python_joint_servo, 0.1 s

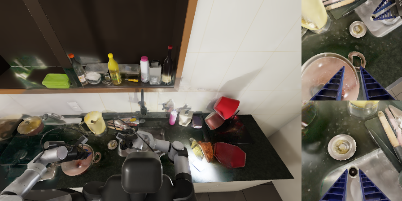R joints -72 -21 58 -91 -54 58 -77, 406 184 50, 28 65 -71, 92 -39 0, 24. L joints -54 140 -64 -126 141 39 132, 290 376 182, 42 -27 -87, -54 -84 0, 35. Camera -62 -55 1107, 67 -2 -75, -2 -100 0
right.servo_j([-1.257, -0.367, 1.012, -1.588, -0.945, 1.007, -1.337])
right.gripper.move(0.024)
left.servo_j([-0.939, 2.452, -1.122, -2.205, 2.460, 0.688, 2.307])
left.gripper.move(0.035)

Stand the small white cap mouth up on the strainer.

right.servo_j([-1.340, -0.229, 1.018, -1.371, -1.035, 0.959, -1.482])
right.gripper.move(0.014)
left.gripper.move(0.036)
